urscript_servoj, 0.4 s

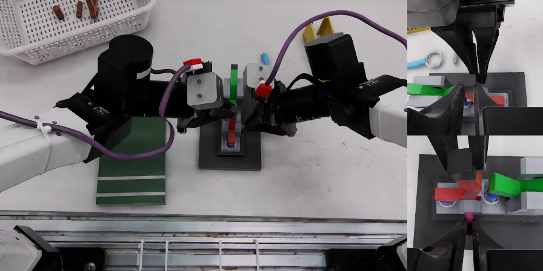R joints 25 88 45 -11 -50 -46, 255 -62 75, 2 85 -53, 100 -2 0, 7. L joints -35 87 42 23 48 26, 254 -21 143, 7 -97 -25, -99 -3 -16, 11. Camera -3 17 690, 36 1 -93, 1 -100 -1
servoj([0.4298, 1.5441, 0.7925, -0.1903, -0.8738, -0.8097]) # right
rq_move(235) # right
servoj([-0.6146, 1.5222, 0.7341, 0.4082, 0.8428, 0.4466]) # left
rq_move(220) # left

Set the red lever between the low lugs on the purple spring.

servoj([0.4497, 1.5528, 0.8054, -0.1744, -0.8624, -0.7708]) # right
rq_move(255) # right
servoj([-0.6146, 1.5222, 0.7341, 0.4068, 0.8441, 0.4466]) # left
rq_move(255) # left
